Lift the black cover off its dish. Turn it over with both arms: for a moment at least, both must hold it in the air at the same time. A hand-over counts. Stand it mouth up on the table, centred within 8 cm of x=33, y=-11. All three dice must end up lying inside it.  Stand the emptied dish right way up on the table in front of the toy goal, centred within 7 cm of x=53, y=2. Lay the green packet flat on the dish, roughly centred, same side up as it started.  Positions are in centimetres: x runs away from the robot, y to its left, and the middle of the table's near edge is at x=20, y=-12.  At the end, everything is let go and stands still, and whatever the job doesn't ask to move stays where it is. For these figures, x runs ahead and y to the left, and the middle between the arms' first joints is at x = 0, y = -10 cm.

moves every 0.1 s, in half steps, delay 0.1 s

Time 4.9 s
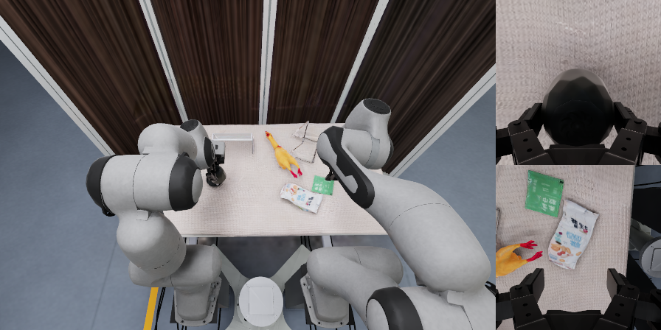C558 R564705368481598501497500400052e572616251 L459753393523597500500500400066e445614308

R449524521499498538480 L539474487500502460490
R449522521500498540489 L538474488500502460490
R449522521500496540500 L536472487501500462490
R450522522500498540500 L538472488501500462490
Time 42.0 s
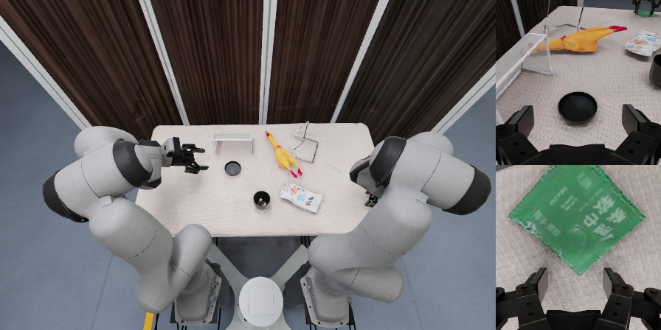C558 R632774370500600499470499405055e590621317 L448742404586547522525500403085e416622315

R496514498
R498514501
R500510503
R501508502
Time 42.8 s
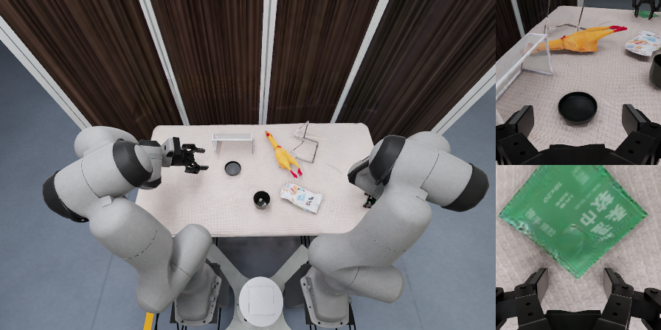C558 R631777369500600499469499405055e591622319 L448742404586547522525500403085e416622315

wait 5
R500498500
R507498499
R511498498
R519498497
R520500496
R521500490
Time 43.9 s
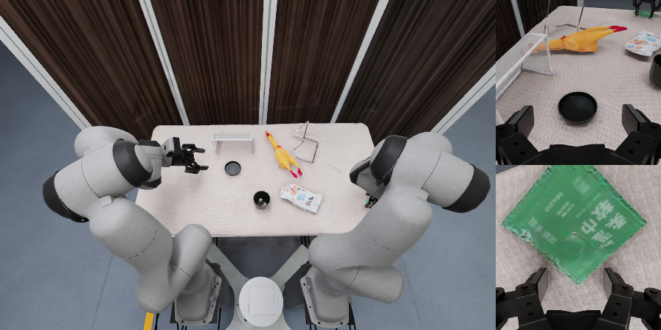C558 R634776369500600499468499405055e591622319 L448742404586547522525500403085e416622315

R522500486
R524500482
R527500482
R527500482
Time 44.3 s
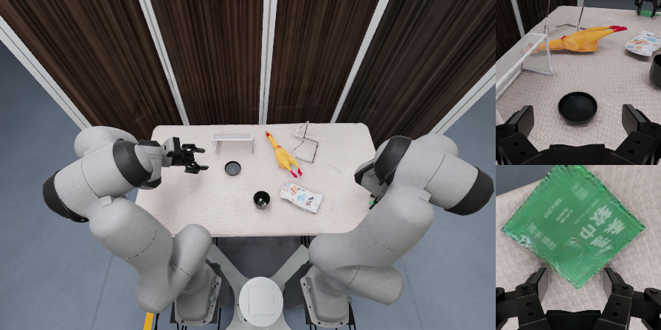C558 R639776365500600499468499405055e593622318 L448742404586547522525500403085e416622315

R527500482
R525500483
R524500485
R510490494507496502500
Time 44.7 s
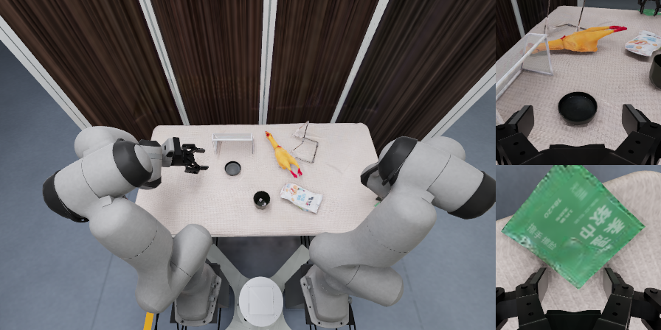C558 R644776362500600499468499405055e595622316 L448742404586547522525500403085e416622315

R498480501512490505500
R494466502522484507500
R499462498526480509500
R512470492529478512475
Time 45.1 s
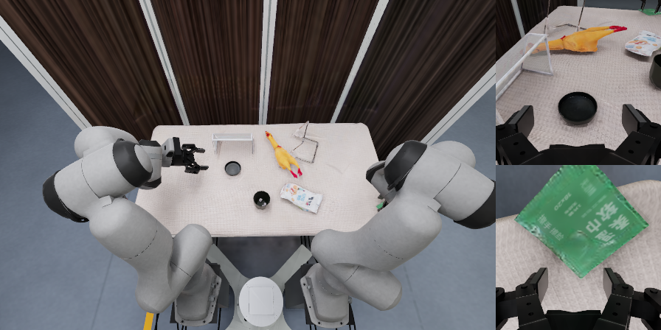C558 R645770362495599512479511403055e597620310 L448742404586547522525500403085e416622315

R519482491529476512475
R530492492530476511479
R538496488530478511489
R539500487529478512500
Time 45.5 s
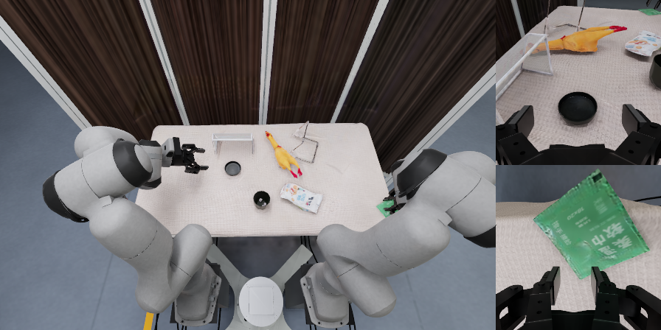C558 R650768360484594531494530405030e601619303 L448742404586547522525500403085e416622315

R540498489529478512500
R539498490530476511500
R539498487530476511500
R542500484529478512500
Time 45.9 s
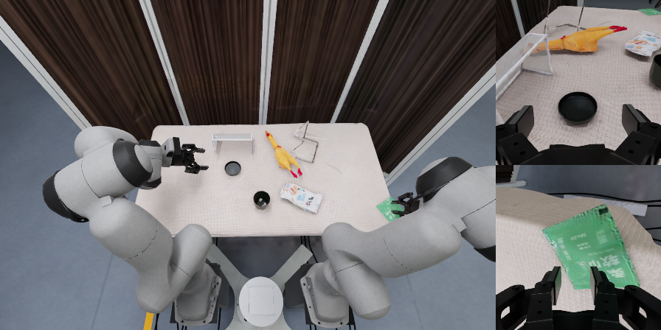C558 R657767357472585544505547412030e609622299 L448742404586547522525500403085e416622315

R542498484529478512500
R539498487529476512500
R541498486529476512500
R541498483528476510500
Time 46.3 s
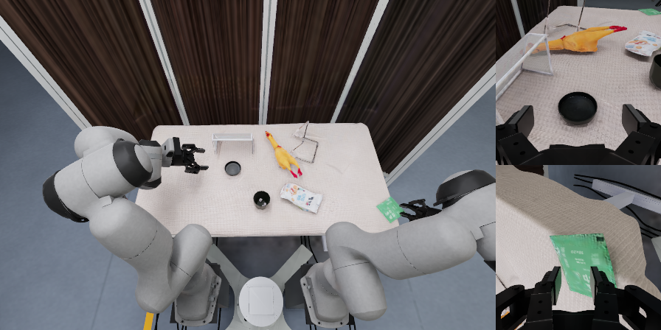C558 R666767354456570556515568428030e623631293 L448742404586547522525500403085e416622315

R541498483528476510500
R539498484528476510500
R538500485529476512500
R531508486529476512500
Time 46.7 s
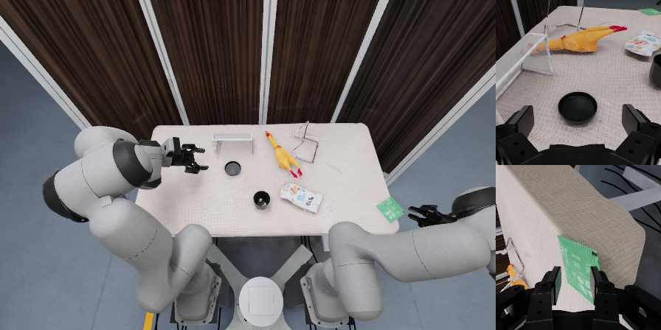C558 R673767351443556561520581444030e633642289 L448742404586547522525500403085e416622315

R524512487528476510500
R513518494528476510500
R509520498526476512500
R506514498515486508500
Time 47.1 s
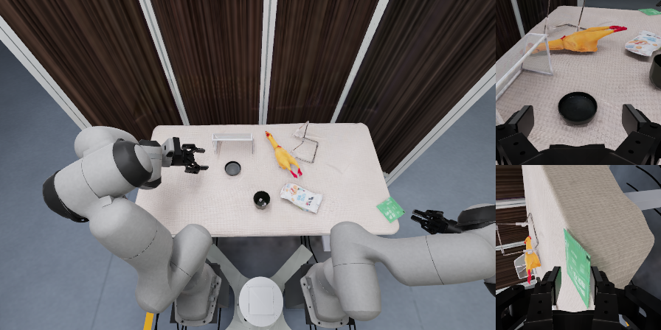C558 R676770349428536559520593469030e644659285 L448742404586547522525500403085e416622315

R506514498511490504500
R497506497511488504500
R497512500512486505500
R500520497512490505500
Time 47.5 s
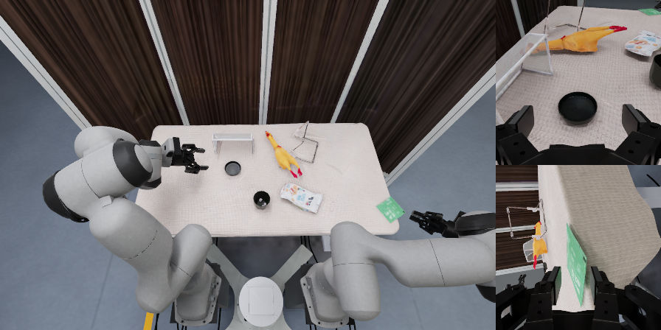C558 R676773350422528556520596479030e647669285 L448742404586547522525500403085e416622315

R500512497512490505500
R500508497512488505500
R500510497508490503500
R500508497
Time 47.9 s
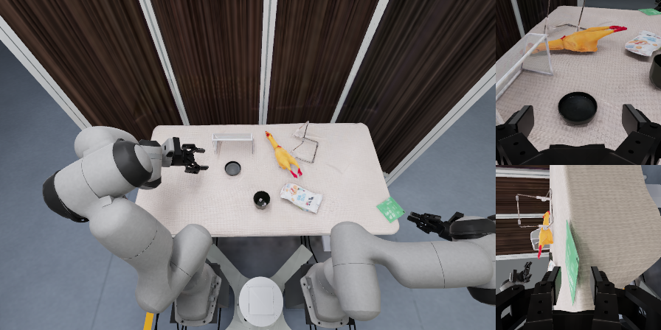C558 R676776350418521553517598489030e649678285 L448742404586547522525500403085e416622315

R502498496
R502494496
hold
hold
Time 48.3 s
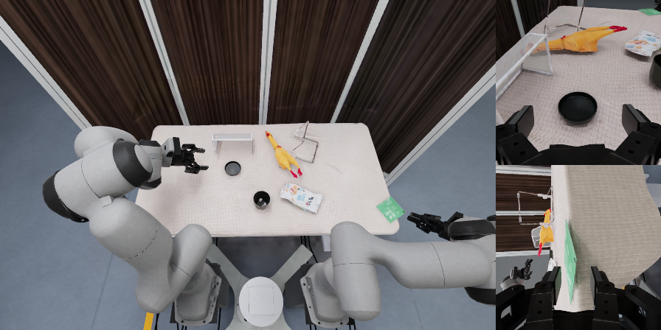C558 R676776349418521553518598489030e650680285 L448742404586547522525500403085e416622315

hold
hold
R492500507
R485502513
R474504522
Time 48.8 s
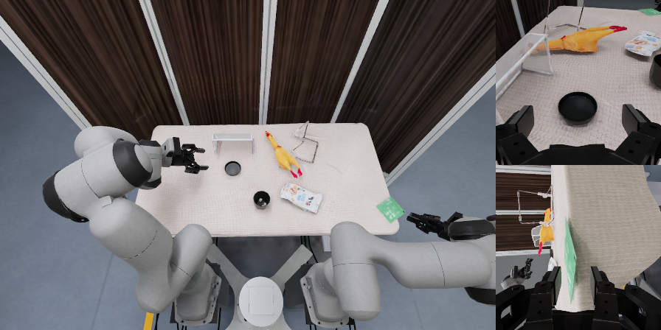C558 R674776350417521552517598489030e650679286 L448742404586547522525500403085e416622315

R471504525
R474502522
R479500518
R489500509500502500470
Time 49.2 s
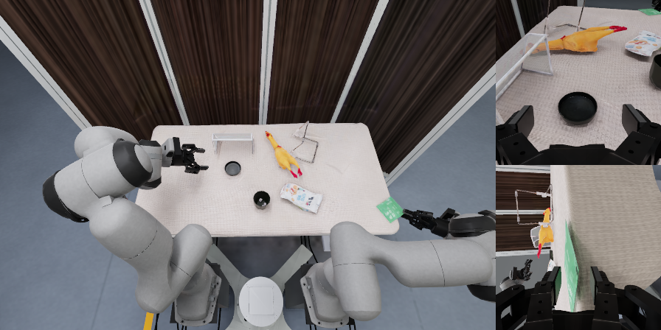C558 R669776354417521552517598489030e649677287 L448742404586547522525500403085e416622315

R497500503500502500470
R503500500500502500474
R501498502502500499484
R500500503500500497493
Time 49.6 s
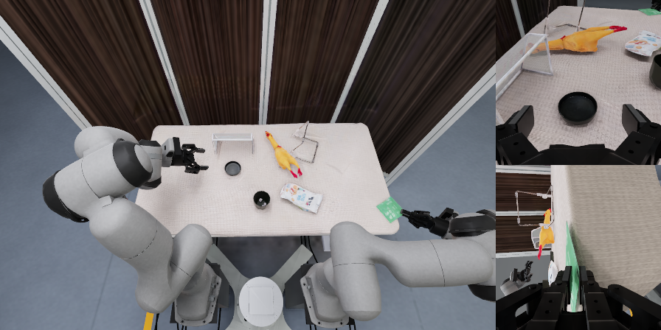C558 R669775355417520553517598489006e649676287 L448742404586547522525500403085e416622315

R501506502497500497494
R498482501499500498494
R498456501499500498494
R477432507
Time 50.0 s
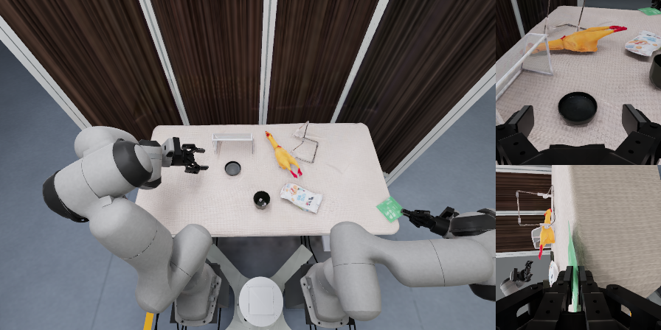C558 R669773355417522552518598488005e647671287 L448742404586547522525500403085e416622315

R457422514499500498495
R444438518
R448448516499502496495
R452452515
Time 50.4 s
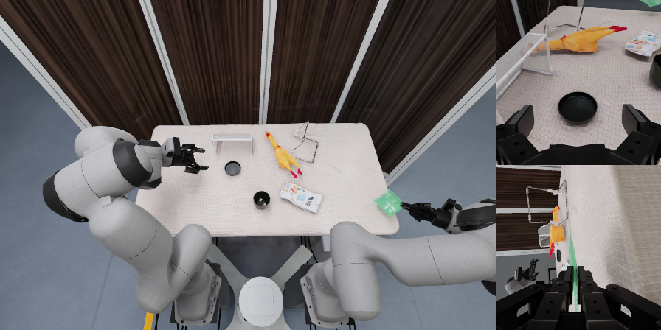C558 R660759358418524551520597487005e642656287 L448742404586547522525500403085e416622315

R448452516497500497495
R445456522
R443462523497500497495
R442468524
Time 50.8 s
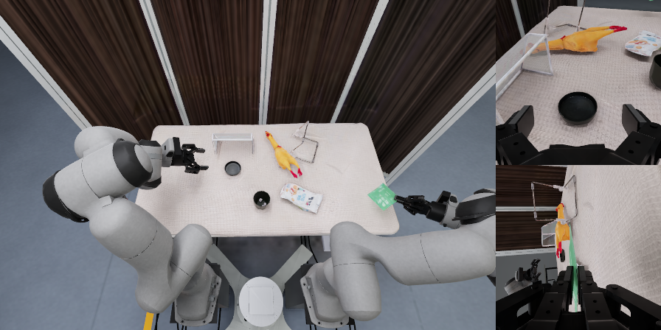C558 R649750362418526550522597486005e635644289 L448742404586547522525500403085e416622315

R440472526499502496495
R438478530499500496495
R437482531
R437486534499500496495
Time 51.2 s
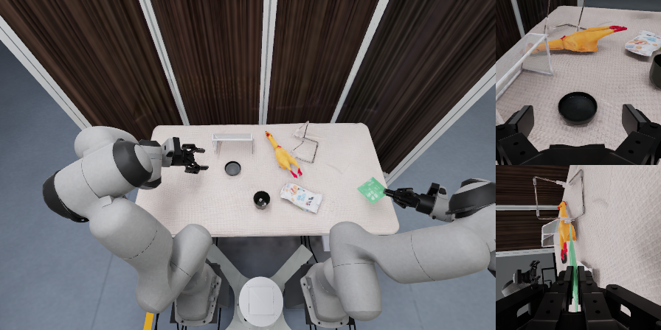C558 R636745368418529549525596485005e627635291 L448742404586547522525500403085e416622315

R438490533
R437492531497500497495
R438490533497500497495
R440492534499502496495
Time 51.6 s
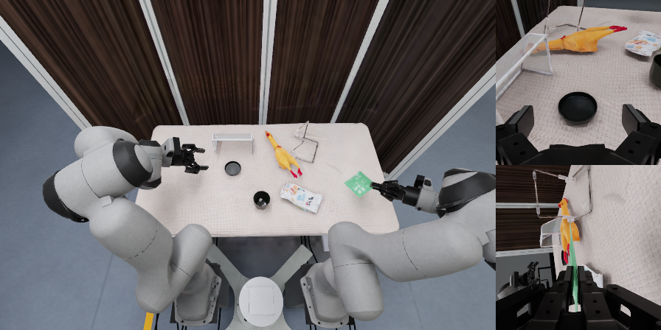C558 R624744375419532549527595483005e620629295 L448742404586547522525500403085e416622315

R437490534499502496495
R436492530
R437492528497500497495
R436494527
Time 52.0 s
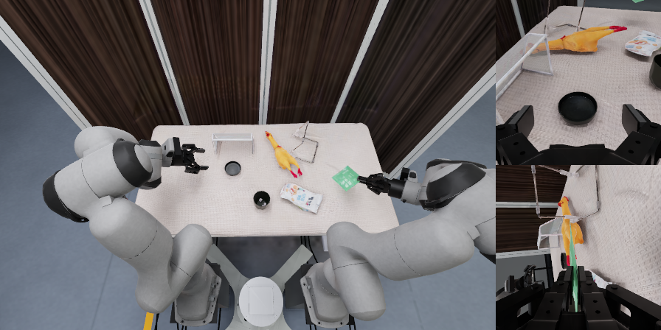C558 R611743381419535548530594482005e613624298 L448742404586547522525500403085e416622315

R435494525499500496495
R432494522
R435494520
R434494518499502498495
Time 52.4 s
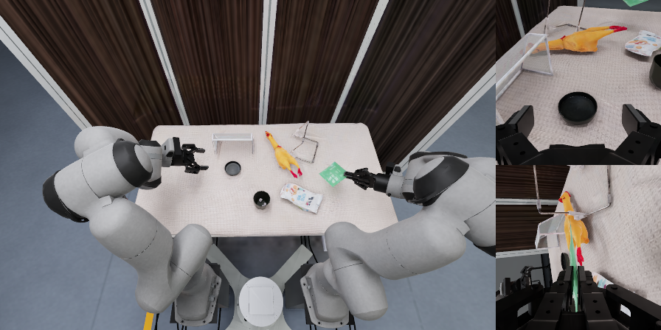C558 R597742386420537547532593481005e605621301 L448742404586547522525500403085e416622315

R432496517
R430496514
R430496511
R433498508
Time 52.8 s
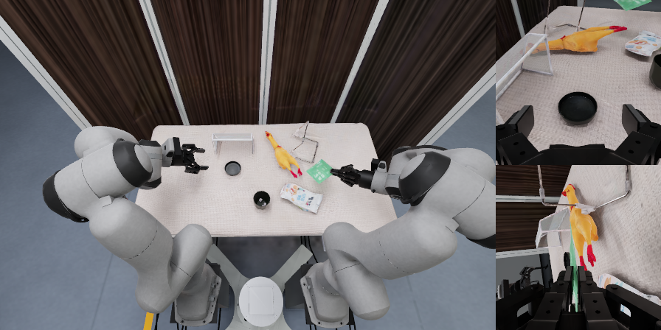C558 R582741388420538547532593480005e598618303 L448742404586547522525500403085e416622315

R432498507
R430498505
R430498505
R430500505
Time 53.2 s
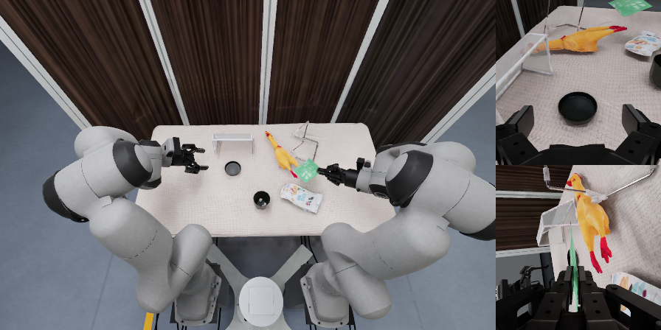C558 R568741389420538547532593480005e591616304 L448742404586547522525500403085e416622315

R430500508
R431502510
R431502510
R431506510
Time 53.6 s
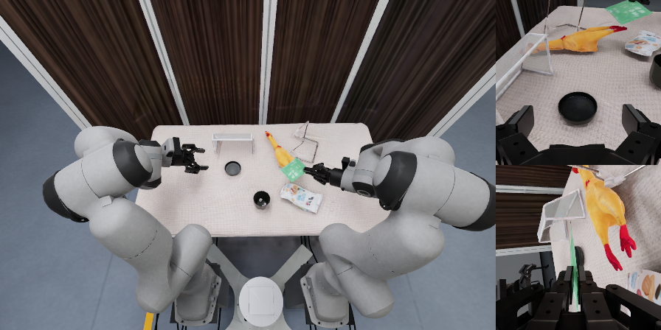C558 R553742391420538547532593480005e585615306 L448742404586547522525500403085e416622315

R431506512
R432508517
R432510517
R434512518
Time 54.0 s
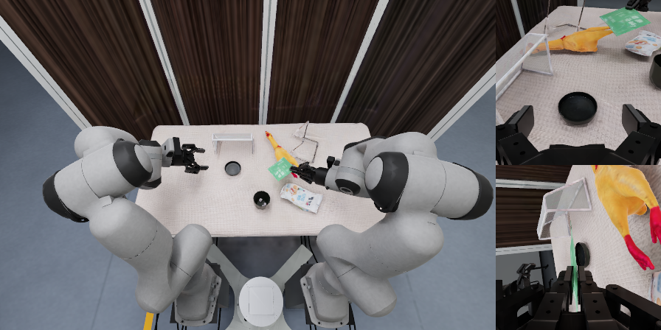C558 R539744393420538547532593480005e583616309 L448742404586547522525500403085e416622315

R435512520
R435512523
R433514524
R435514523
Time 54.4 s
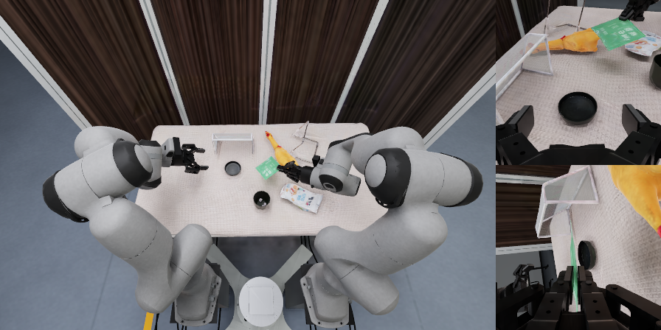C558 R525746396420538547532593480005e585619316 L448742404586547522525500403085e416622315

R436516524
R437516526
R436518527
R436518527
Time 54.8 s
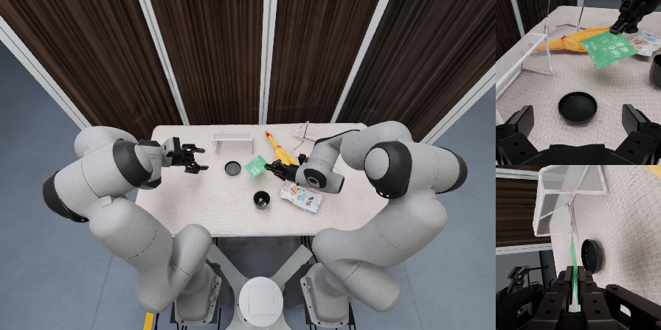C558 R512750400420538547532593480005e587624325 L448742404586547522525500403085e416622315

R436518527
R436518527
R443518526
R465512518
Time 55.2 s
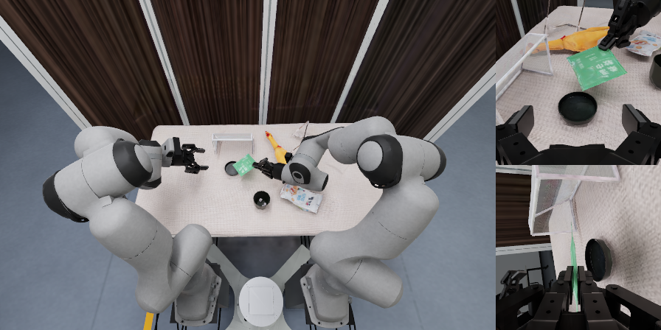C558 R498754405420538547532593480005e585630333 L448742404586547522525500403085e416622315

R473508515
R475506514
R468508515
R474508512
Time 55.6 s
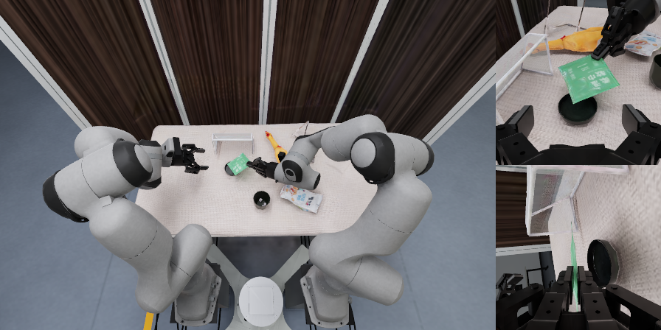C558 R494755406420538547532593480005e584633337 L448742404586547522525500403085e416622315

R486504512
R488502508
R485502508
R485504508
